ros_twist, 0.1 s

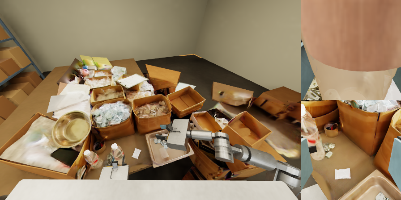R 392 -52 369, 35 84 -43, 92 -39 -1, 62. L 333 214 157, 98 8 -18, 8 -100 0, 57. Base. Camera 72 -1 880, 76 1 -65, 1 -100 -1

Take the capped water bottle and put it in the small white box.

right_twist: {linear: {x: 0.000, y: 0.000, z: 0.000}, angular: {x: 0.00, y: 0.00, z: 0.00}}
right_gripper: {position: 0.060}
left_twist: {linear: {x: 0.109, y: -0.234, z: 0.057}, angular: {x: 0.00, y: -0.05, z: -0.53}}
left_gripper: {position: 0.017}
cmd_vel: {linear: {x: 0.000, y: 0.000}, angular: {z: 0.00}}
